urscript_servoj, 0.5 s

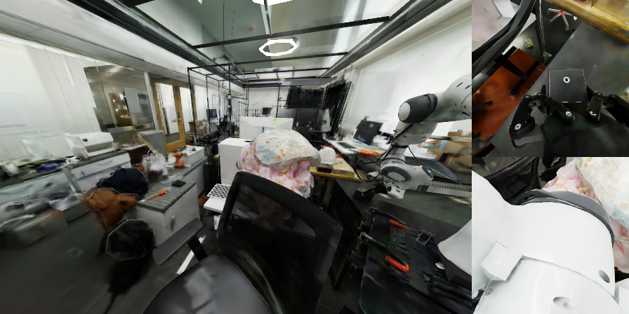R joints -63 67 -11 -93 107 147 39, 227 -602 105, 52 -25 -82, -43 -90 0, 89. Camera 271 609 684, 69 -64 -35, -68 -74 1
servoj([-1.0962, 1.1611, -0.1867, -1.6293, 1.8611, 2.5721, 0.6796])
rq_move(2)

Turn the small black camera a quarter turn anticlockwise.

servoj([-0.7516, 1.2646, -0.4749, -1.5313, 1.1363, 2.5841, 1.6564])
rq_move(0)
